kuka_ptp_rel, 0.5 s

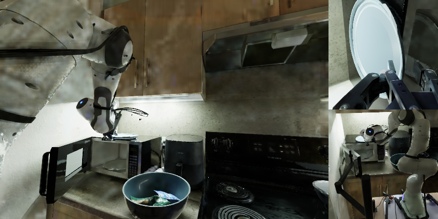R joints -19 25 51 -112 -107 152 16, 667 337 295, 81 13 -57, -57 -6 -82, 33. Camera -44 -309 423, 92 37 7, 37 -93 2

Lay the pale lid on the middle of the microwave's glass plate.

PTP_REL {A1 0.69, A2 1.59, A3 -0.57, A4 1.27, A5 -0.73, A6 -0.36, A7 -0.24}
GRIP(33.0)
